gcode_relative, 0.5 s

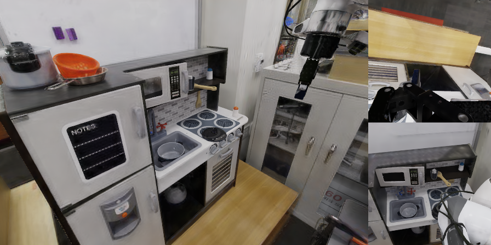R 389 -142 371, 1 25 -97, -22 94 24, 89. Camera 228 446 586, 66 -57 -49, -67 -74 -3

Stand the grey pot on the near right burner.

G91 G1 X58.4 Y23.9 Z-37.2 A-2.4 B-2.0 C-6.4 S80.2
